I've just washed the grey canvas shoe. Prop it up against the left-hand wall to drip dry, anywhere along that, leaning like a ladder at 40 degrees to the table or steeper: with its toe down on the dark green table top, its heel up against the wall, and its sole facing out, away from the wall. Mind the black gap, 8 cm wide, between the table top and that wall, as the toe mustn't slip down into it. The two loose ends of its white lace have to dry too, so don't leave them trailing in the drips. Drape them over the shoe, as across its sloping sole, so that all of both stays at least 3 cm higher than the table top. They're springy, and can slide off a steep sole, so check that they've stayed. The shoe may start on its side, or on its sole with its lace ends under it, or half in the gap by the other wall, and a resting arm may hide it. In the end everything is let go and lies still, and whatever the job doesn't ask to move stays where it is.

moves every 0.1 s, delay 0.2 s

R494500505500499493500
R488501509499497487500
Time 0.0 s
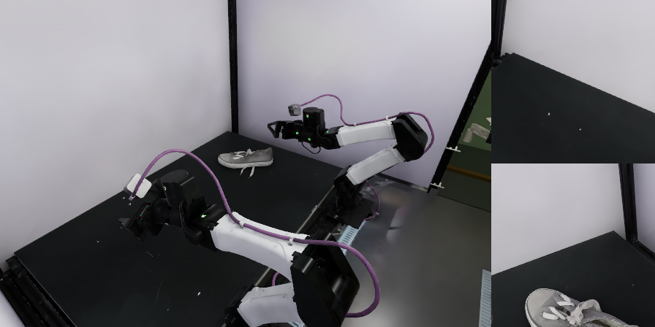C532 R533623519437513577577524559087 L431615385415524546537467587088

R478501517498494476500
R470497524499491468500
R468499526498486462500
R470507524496483458500
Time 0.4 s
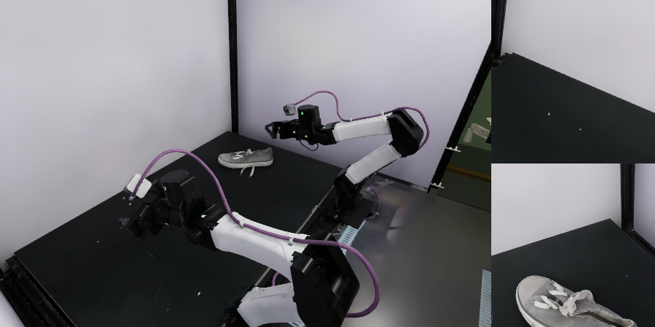C532 R529625522439524575579516559087 L431615385415524546537467587088

R476515521493479457500
R479521518491477457500
R485528515488474458500
R490531511485472459500
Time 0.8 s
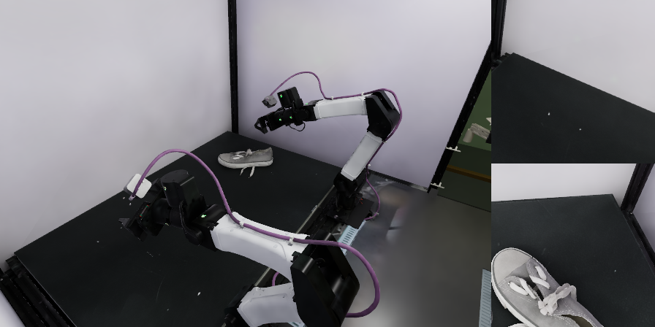C532 R518626533443550566572490569087 L431615385415524546537467587088

R496532507482470462500
R501532503479468464500
R507532496476467469500
R512532491473466472500
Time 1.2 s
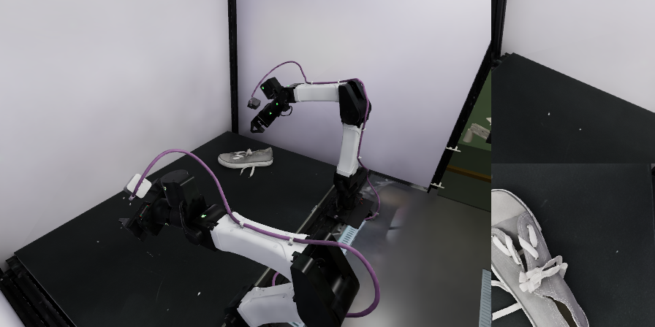C532 R512634541455577545548478585087 L431615385415524546537467587088

R515527484474470478500
R516520480476474483500
R514510477483482490500
R510501479489488495500
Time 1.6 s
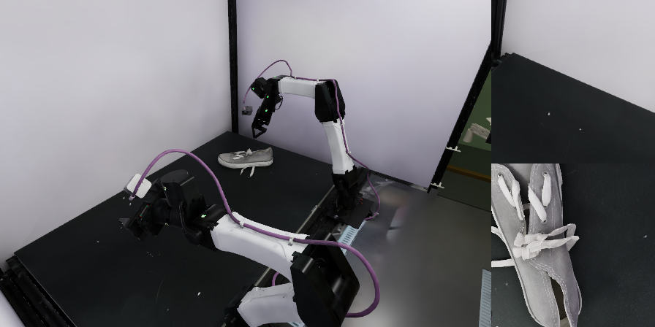C532 R512643545468593520522487597087 L431615385415524546537467587088

R506495484493492498500
R503493490496495500500
R501492493497496501500
R500493495498497501500
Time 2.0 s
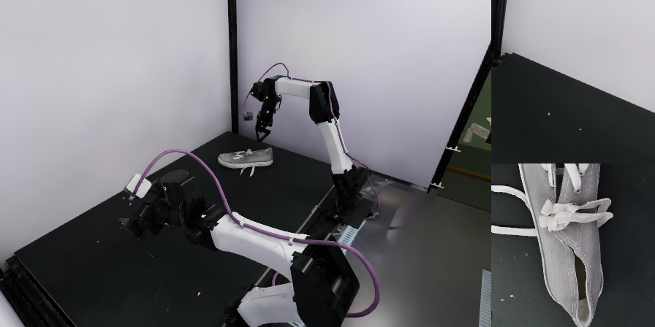C532 R515648541476597503508498600087 L431615385415524546537467587088

R499494496498498501500
R499496498
hold
hold
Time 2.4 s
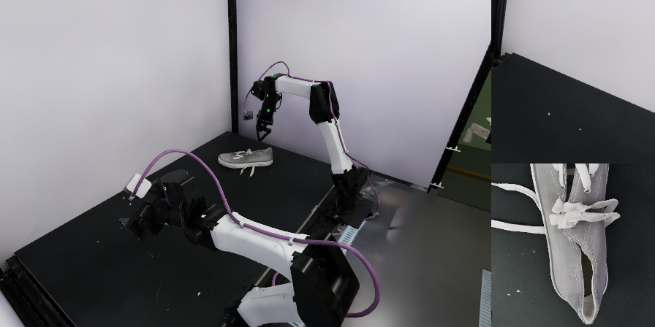C532 R515646539475597502506500600087 L431615385415524546537467587088

R501502501
R500502501
hold
hold
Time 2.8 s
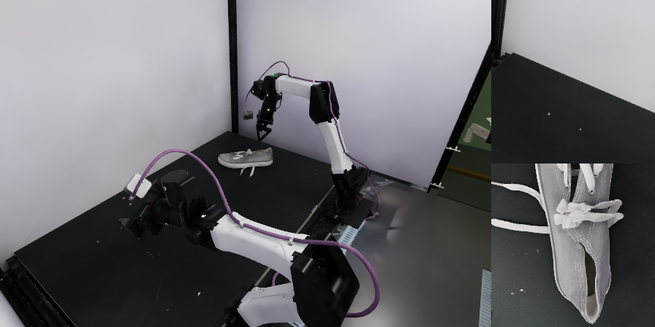C532 R515646539475597500505501600087 L431615385415524546537467587088

hold
R501509501500501497500
R502518502500501494500
R504532503500501489500
R507544503500502484500
R508540503501502485500
R507543501501502484500
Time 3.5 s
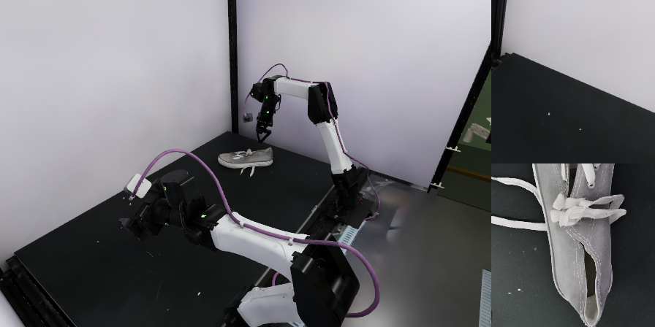C532 R516650540479598499506503600087 L431615385415524546537467587088

R507542500501502483500
R506535500502502486500
R506535500502502487500
R505530500503502490500
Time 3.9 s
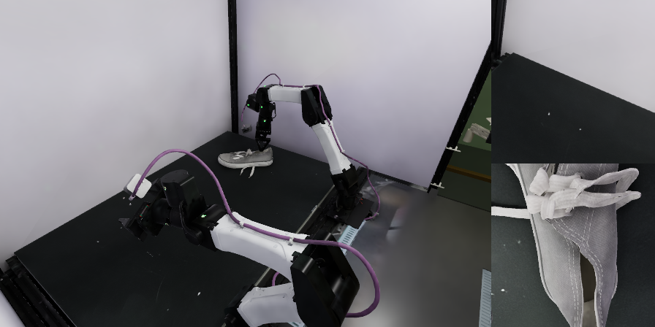C532 R518662540493600497506504600087 L431615385415524546537467587088

R504525500503501492500
R503525498502501492500
R502523498502501493500
R502521497502501493500
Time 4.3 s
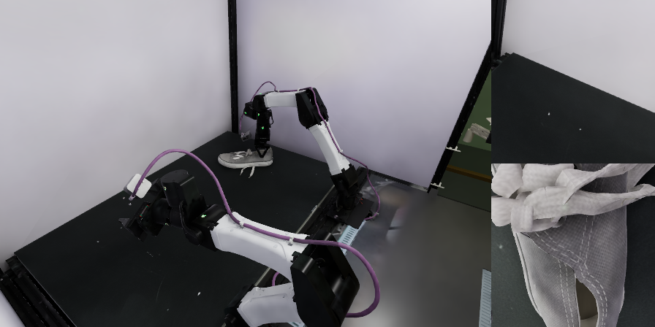C532 R519670541499600497507503600087 L431615385415524546537467587088

R503519497502501494500
R503516497501501494500
R504516496501501494500
R503516496501501494500
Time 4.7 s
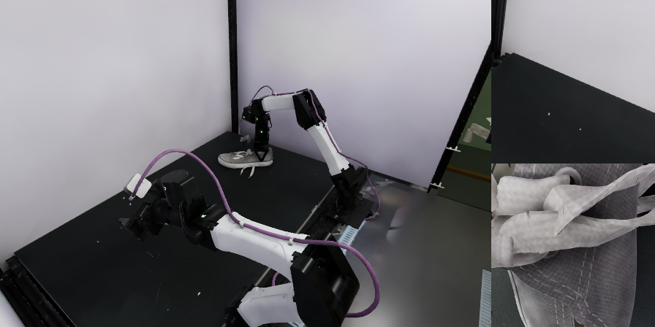C532 R518674541502600497507503600087 L431615385415524546537467587088

R503515496502501495500
R503513496502501495500
R503511496501500495500
R503508496501500496500
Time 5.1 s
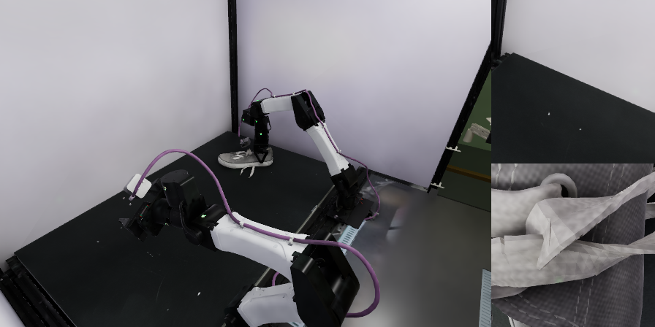C532 R518677541503600497508502600087 L431615385415524546537467587088

R503507496501500496500
R502505496502500496500
R502505496502500496500
R503505496501501496500
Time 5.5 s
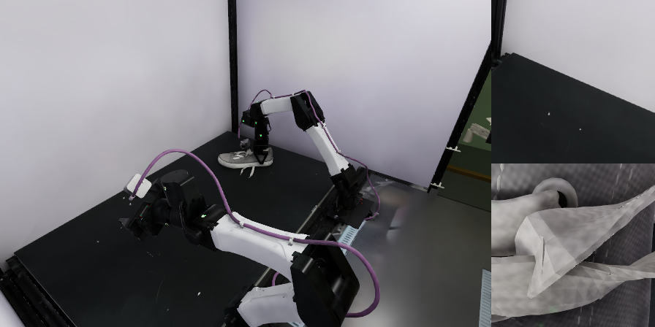C532 R518678541504600497508502600087 L431615385415524546537467587088

R503503497
R503501500
R502501500
R502501500
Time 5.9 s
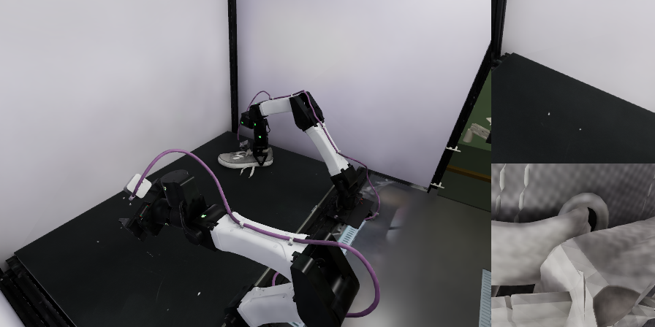C532 R519679540507600499508501600087 L431615385415524546537467587088

hold
hold
R501501499499499500460
R501501499499499500460
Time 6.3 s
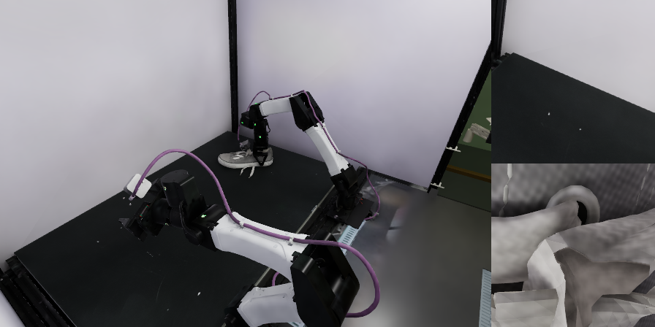C532 R519679541507600499508500600087 L431615385415524546537467587088

R501500499500499500460
R501500499500500500460
R501500499500500500460
R501500499500500500460
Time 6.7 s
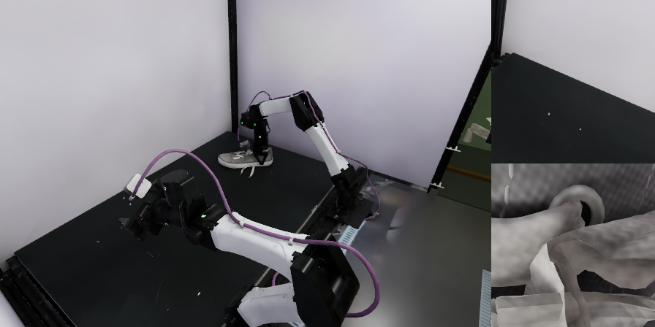C532 R519679540507600499508500600069 L431615385415524546537467587088

R500491500500500503490
R499482501500500505490
R498465502500500509490
R496449502500500512490
R496433501501499516490
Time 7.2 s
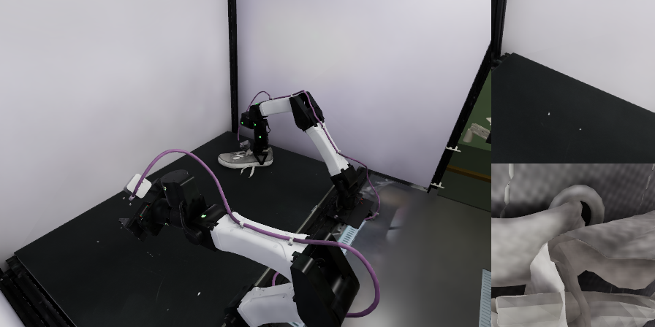C532 R519679540507600499508500600069 L431615385415524546537467587088

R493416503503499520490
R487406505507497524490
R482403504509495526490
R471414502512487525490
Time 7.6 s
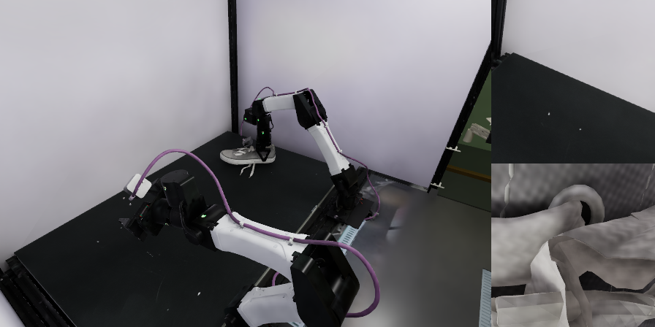C532 R521672539503600495509504599069 L431615385415524546537467587088

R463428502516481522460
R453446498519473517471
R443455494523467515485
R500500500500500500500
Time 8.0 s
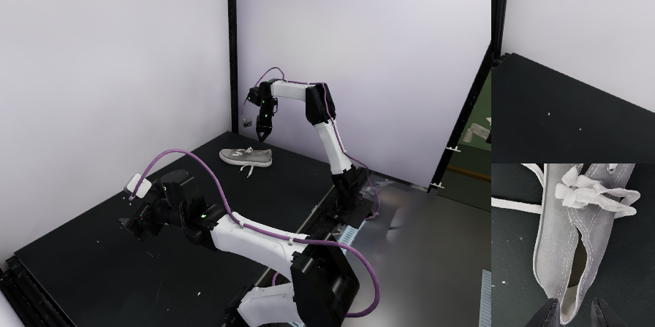C532 R516652540486599504500496600008 L431615385415524546537467587088

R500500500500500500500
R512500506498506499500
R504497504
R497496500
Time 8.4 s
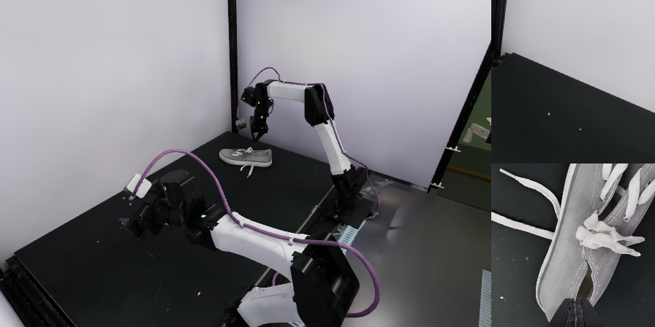C532 R511652538484598505488493599000 L431615385415524546537467587088

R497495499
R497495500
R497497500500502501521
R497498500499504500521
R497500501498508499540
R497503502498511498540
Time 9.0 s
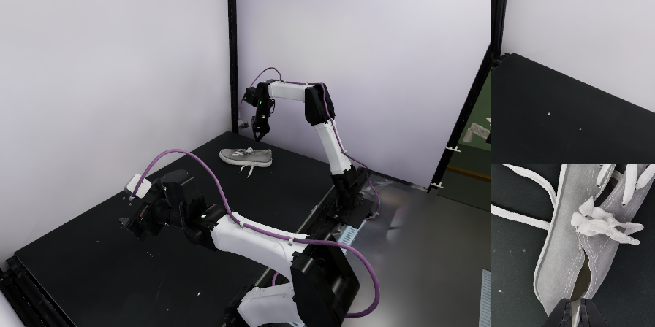C532 R512652538484599505489493599011 L431615385415524546537467587088

R496504504498513498540
R496504504498514498539
R496502505498515498525
R497502505498515498512
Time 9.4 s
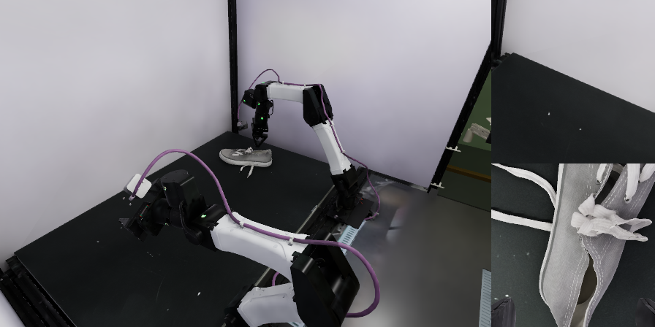C532 R512655538487599503498497600069 L431615385415524546537467587088

R497503504498515497500
R498505504498515497500
R498512503499513496500
R498518503499510495500
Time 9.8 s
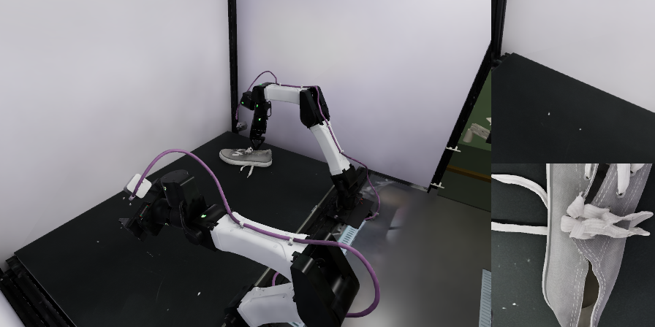C532 R512657539491600502511500599087 L431615385415524546537467587088

R497527503500507494500
R497533503500504493500
R497527504500503495500
R497525504501502496500
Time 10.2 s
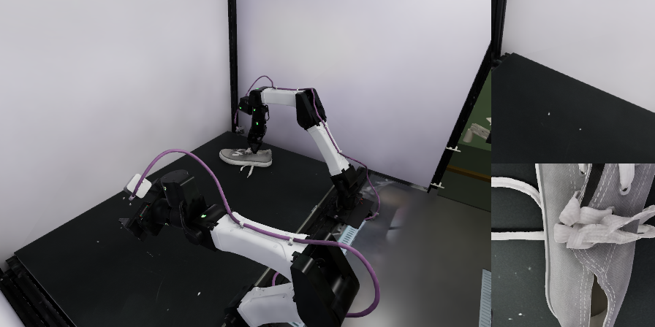C532 R512662539495600499520502598087 L431615385415524546537467587088

R497522505501501497500
R496520505502501497500
R496520504501501497500
R496518504
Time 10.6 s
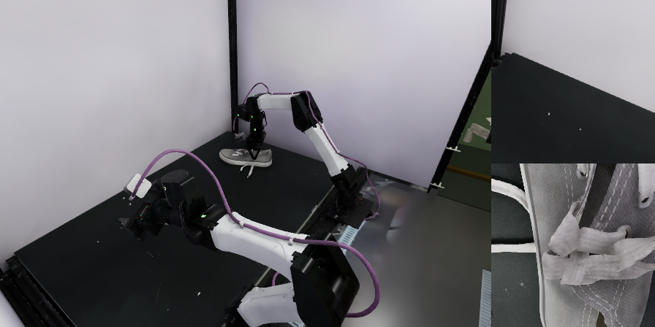C532 R512671539501600498522502598087 L431615385415524546537467587088

R496514504
R495511505502500499500
R496508504
R496510503
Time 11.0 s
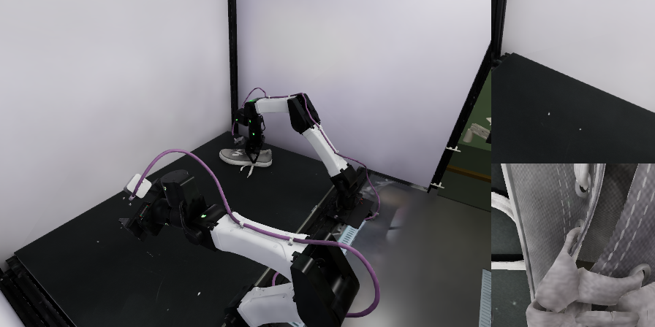C532 R512675539503600497522502598087 L431615385415524546537467587088

R496510504
R496509504502500499500
R497508503
R498506502
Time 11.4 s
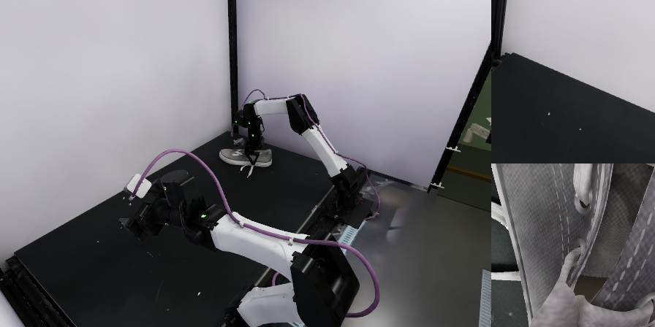C532 R511677539504600498522501598087 L431615385415524546537467587088

R497504503
R497502504
R497501504
R497501504
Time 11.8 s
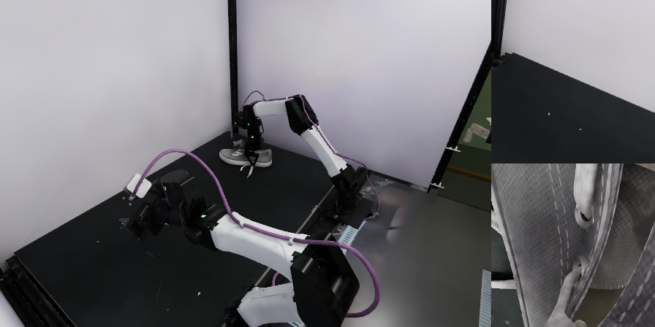C532 R511679539505600498521501598087 L431615385415524546537467587088

R497499503
R497497503
R497497503
R498497502
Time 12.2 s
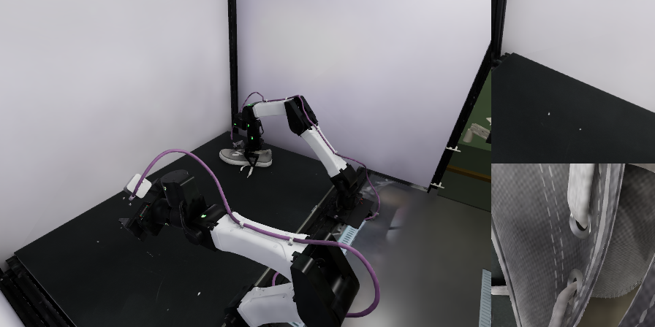C532 R511680539506600498522500598087 L431615385415524546537467587088

R499498501
hold
hold
R500501500
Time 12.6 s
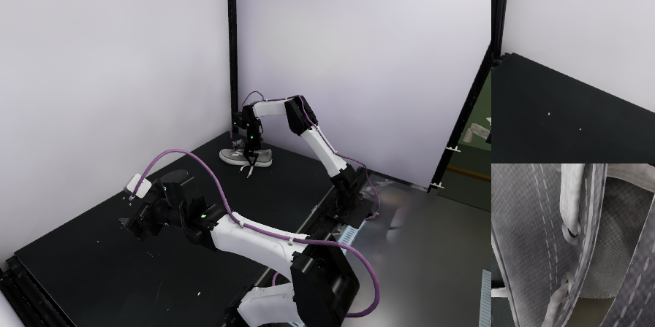C532 R510679540505600499522500598087 L431615385415524546537467587088

R501502501500500501500
R501503501
R501504501500500502500
R502504500
R504503499
R504501498
R505501498
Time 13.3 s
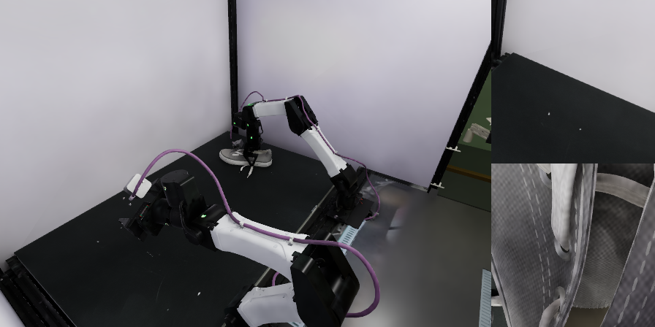C532 R509680541504600501522499598087 L431615385415524546537467587088

R505501498
R505500498
R503498499
R502497499
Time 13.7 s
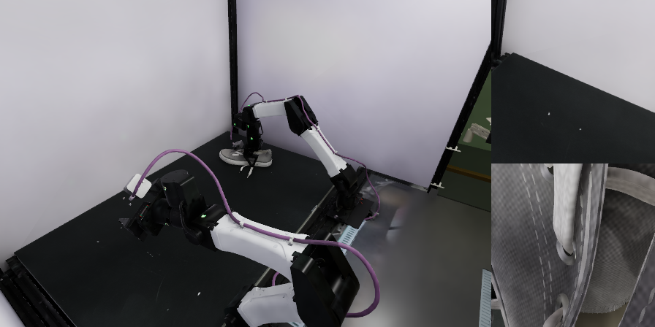C532 R510681540504600500522499598087 L431615385415524546537467587088

R501496499
R501497500
R500497500
R500497500
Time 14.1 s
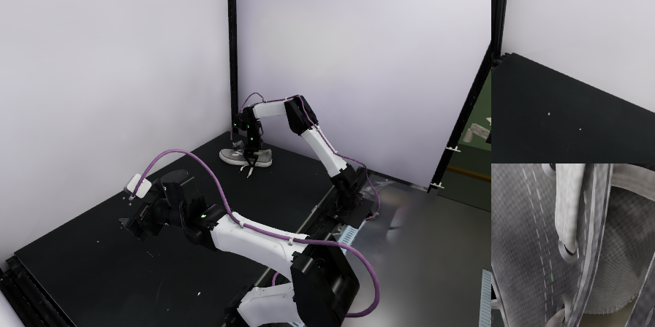C532 R510681540504600500522499598087 L431615385415524546537467587088

R500497500
R500497500
R500497500
R500497500
R500498500
R501498500
R501498500
R500498500
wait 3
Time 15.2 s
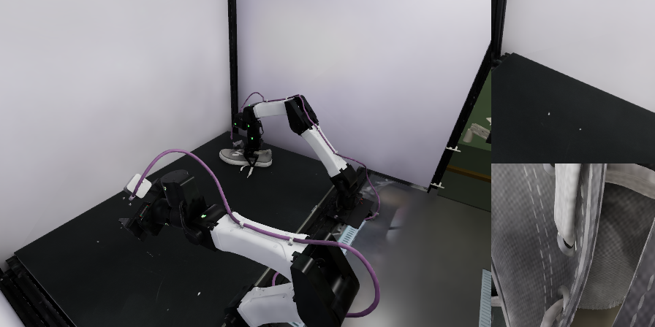C532 R510681540504600500521499598087 L431615385415524546537467587088

R499500500500500500460
R499500500500500500460
R499500500500501500460
R499500500500500500460
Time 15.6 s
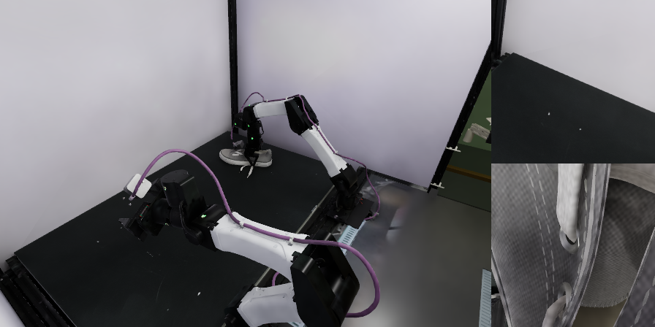C532 R510681540504600500521499598070 L431615385415524546537467587088

R499499500500500500460
R499500500500500500460
R499496500
R499493500
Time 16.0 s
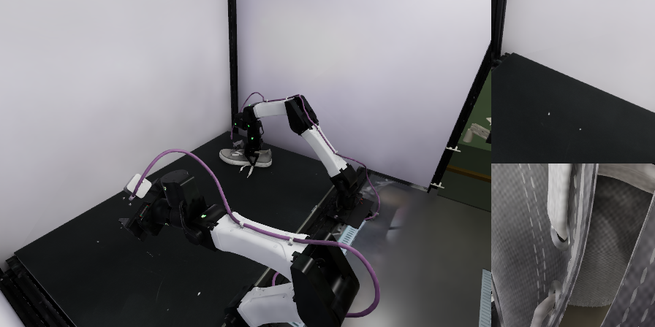C532 R510681540504600500521499598067 L431615385415524546537467587088

R498487500
R497483501
R495482503502500502490
R495484503503500502490
R496489502502500502490
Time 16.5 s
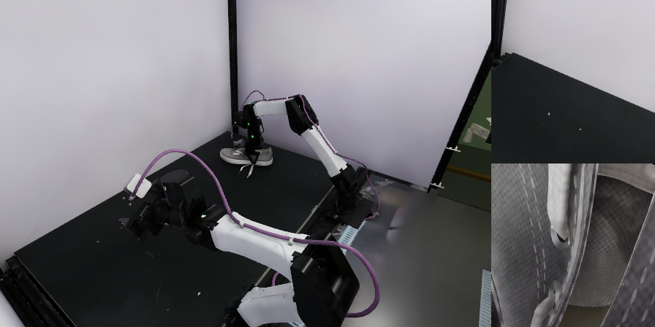C532 R511678540505600498521500598067 L431615385415524546537467587088

R496489503502500502490
R495489505503501503490
R494490506504500503490
R493491506504500504490
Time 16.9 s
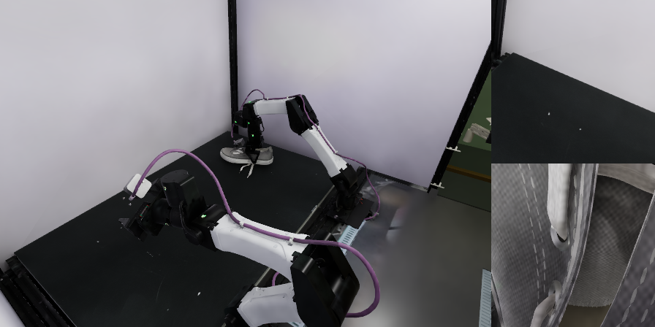C532 R512677539506600497521501598067 L431615385415524546537467587088

R493491506504500504490
R494491506504501503490
R494491505503500503490
R495492505503500503490
R496494504502500502490
R498497502
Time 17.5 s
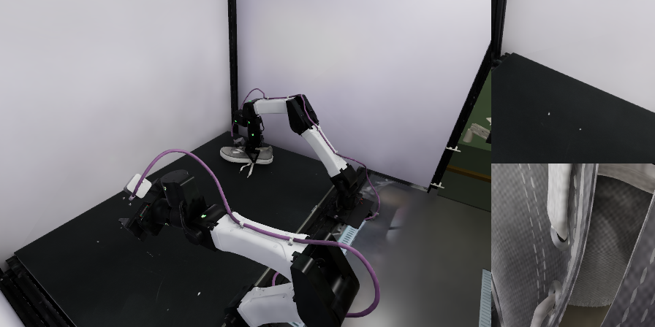C532 R511676540505600498521500598067 L431615385415524546537467587088

hold
R500502500
R500502500
R500502500
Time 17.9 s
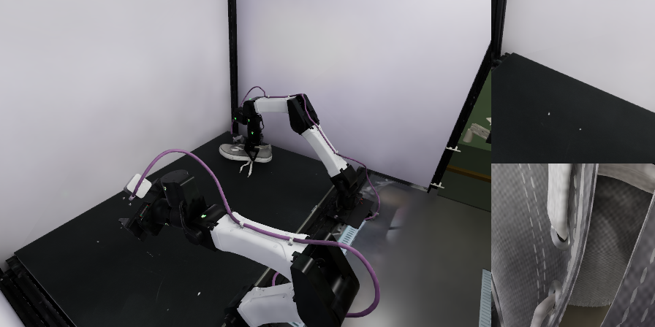C532 R510674540504600500521499598067 L431615385415524546537467587088

R501502500
R501503499
R502504499
R502504499
R502504499
R501496499500500501490
R499488499501499504490
R498473499502497508490
R496458499503496512490
R495446497504494516490
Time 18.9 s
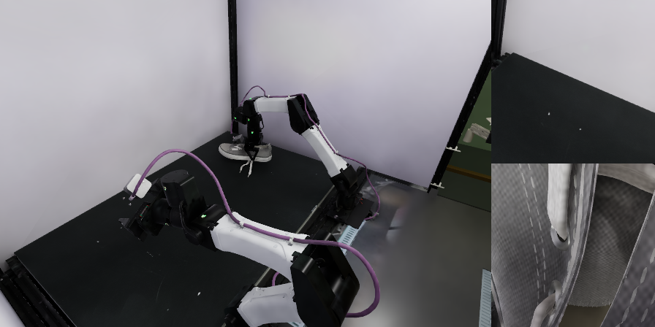C532 R510673541503600501521499598067 L431615385415524546537467587088

R495441497505492518490
R493446495507487516490
R488454494508483515490
R478466493512475512490
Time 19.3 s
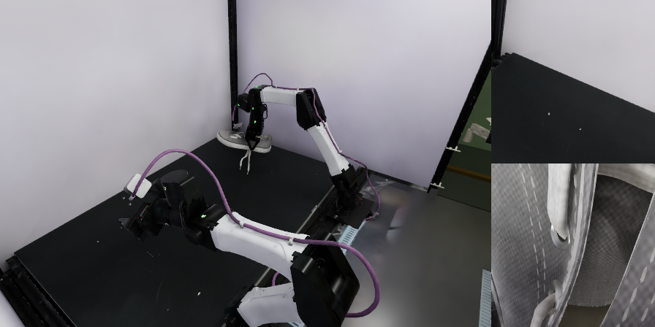C532 R508657540489599506518496598067 L431615385415524546537467587088

R470473492515469510490
R460477490519464508490
R451477488523460509490
R440477490525460512490 L500498509500504497500
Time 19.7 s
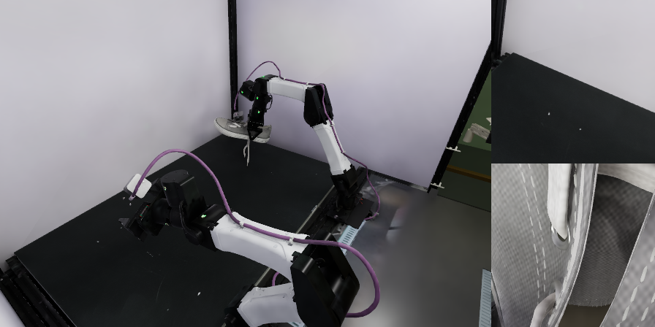C532 R506645540478597512504488599067 L431615385415524546537467587088

R433476495526461516490 L499495518500509493500
R423477500527462521490 L499492530500515487500
R414478501526463525490 L500485540502520484500
R408479498526463529490 L504486544503523479500
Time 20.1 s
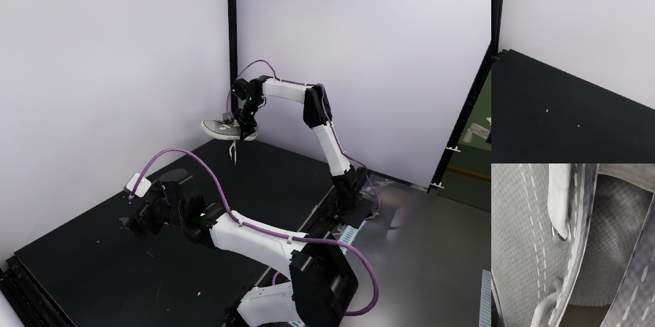C532 R492641535466592519469471591067 L431615386416526547538467586088

R404482493525462530490 L509492545504525474500
R404483487525463530490 L514491542505526472500
R407483481524464531490 L517492541505526470500
R412473471521466534490 L521493538506525468500
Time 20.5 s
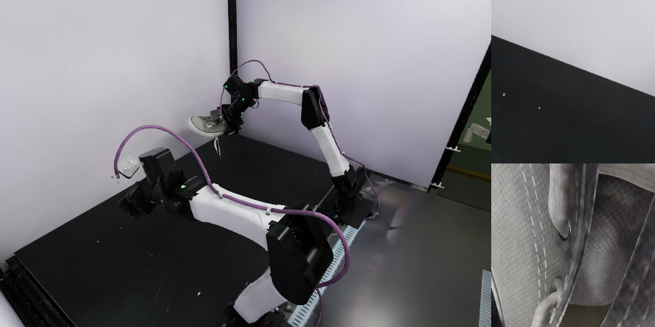C532 R469633533439576522451441564066 L429610400434540564549458576088

R417458463517467538490 L524492536506525466500
R426444452511467542490 L526489531507524465500
R432435444507466543490 L527487527508523464500
R444430435504464544490 L528485523509522463500
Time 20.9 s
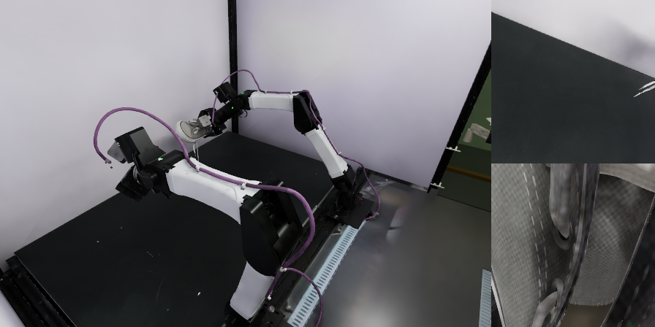C532 R448631525419557511451423540066 L431606412462550578551441563088

R453428428502462543490 L529483521509521462500
R467431421501461541490 L528480518510521462500
R478434417500460539490 L527477515510520461500
R491440414498459536490 L525474511511519461500
